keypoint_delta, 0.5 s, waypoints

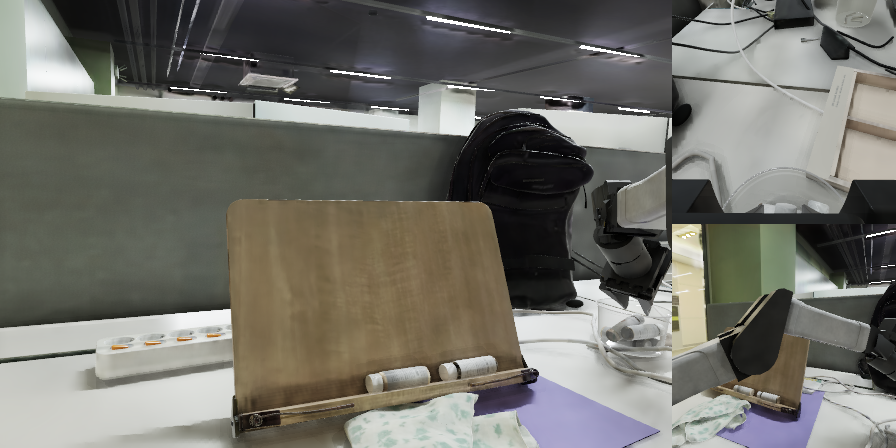R 541 210 771, 67 54 51, 57 8 -82, 32. Camera 281, 0 10 99, 100 -3 0

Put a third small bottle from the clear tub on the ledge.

R500516500497502502503501494
